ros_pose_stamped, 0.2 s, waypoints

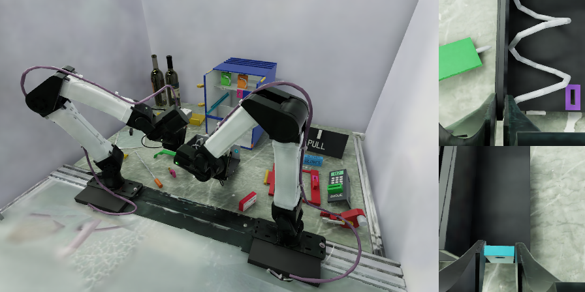R 179 -48 59, 91 -6 -41, -7 -100 -1, 18. L 203 135 91, 79 -4 -62, -7 -100 -2, 4. Camera -447 -266 627, 77 29 -58, 35 -94 0
right_pose: {position: {x: 0.1790, y: -0.0483, z: 0.0591}, orientation: {x: 0.840, y: -0.033, z: 0.541, w: 0.017}}
right_gripper: {position: 0.0181}
left_pose: {position: {x: 0.2028, y: 0.1350, z: 0.0907}, orientation: {x: 0.898, y: -0.038, z: 0.438, w: 0.006}}
left_gripper: {position: 0.0042}

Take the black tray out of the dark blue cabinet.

right_pose: {position: {x: 0.1784, y: -0.0545, z: 0.0364}, orientation: {x: 0.837, y: -0.039, z: 0.545, w: 0.023}}
right_gripper: {position: 0.0000}
left_pose: {position: {x: 0.2010, y: 0.1316, z: 0.0674}, orientation: {x: 0.898, y: -0.034, z: 0.438, w: 0.013}}
left_gripper: {position: 0.0000}
